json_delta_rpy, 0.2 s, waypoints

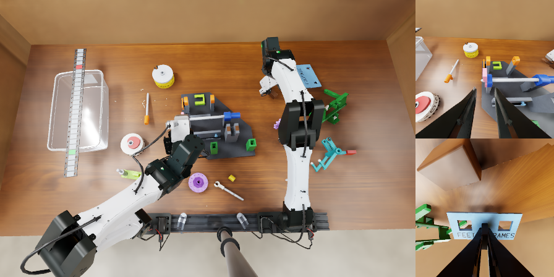R 542 -315 59, 21 -63 -75, 95 31 0, 10. L 302 102 158, 86 4 -51, 5 -100 1, 32. Camera 29 18 894, 30 0 -95, -1 -100 -1

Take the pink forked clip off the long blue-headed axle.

{"right": {"position": {"x": 2.5, "y": 3.4, "z": -13.6}, "rotation": {"roll": 0.3, "pitch": -0.4, "yaw": 0.2}, "grip": 0.00}, "left": {"position": {"x": -0.1, "y": 0.2, "z": -0.1}, "rotation": {"roll": 0.2, "pitch": 0.3, "yaw": 0.0}}}
